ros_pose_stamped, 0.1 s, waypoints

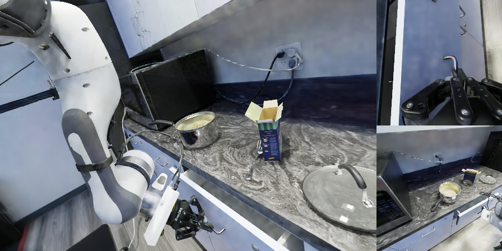R 434 -13 -123, 54 -48 -69, -79 1 -62, 8. Camera 270 -377 356, 46 81 -36, 77 -57 -30
pose: {position: {x: 0.4339, y: -0.0130, z: -0.1228}, orientation: {x: -0.585, y: 0.710, z: -0.389, w: 0.058}}
gripper: {position: 0.0077}

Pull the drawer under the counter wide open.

pose: {position: {x: 0.3547, y: -0.0131, z: -0.1234}, orientation: {x: -0.589, y: 0.712, z: -0.379, w: 0.051}}
gripper: {position: 0.0000}
